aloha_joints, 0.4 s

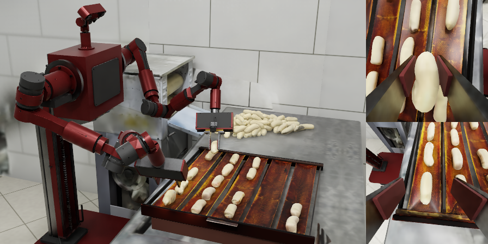R joints 161 -94 -28 -71 -34 139 -136, 529 -382 157, -4 63 -78, 100 7 1, 69. L joints -128 -126 99 -84 -2 109 56, 571 39 123, 14 -51 -85, -99 -13 -9, 29. Camera 1028 -1617 860, -32 88 -34, 94 34 0
[-2.236, -2.201, 1.732, -1.465, -0.032, 1.896, 0.978, 0.32, 2.805, -1.647, -0.494, -1.231, -0.594, 2.418, -2.368, 0.75]

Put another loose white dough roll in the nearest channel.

[-2.232, -2.220, 1.931, -1.334, -0.088, 1.922, 0.840, 0.30, 2.802, -1.645, -0.490, -1.226, -0.596, 2.412, -2.361, 0.76]
